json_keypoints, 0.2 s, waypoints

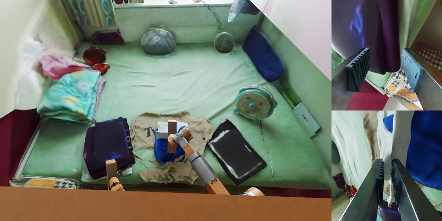R 533 -14 181, 63 1 -78, -78 0 -63, 9. L 308 319 113, 44 43 -79, -83 -15 -54, 41. Base. Camera 61 0 1009, 61 2 -79, 3 -100 -1
{"right": {"points": [457.5, -15.2, 273.7, 544.6, -13.9, 189.9, 522.1, -14.0, 171.5]}, "left": {"points": [255.3, 268.3, 207.6, 283.0, 314.9, 96.3, 333.4, 324.1, 129.4]}, "base": [0.0, 0.0, 0.000]}

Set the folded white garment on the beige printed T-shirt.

{"right": {"points": [443.0, -16.8, 256.3, 528.9, -15.7, 171.9, 513.8, -15.7, 158.8]}, "left": {"points": [255.0, 268.8, 207.4, 282.3, 315.5, 96.0, 332.9, 324.7, 129.1]}, "base": [0.0, 0.0, -0.001]}
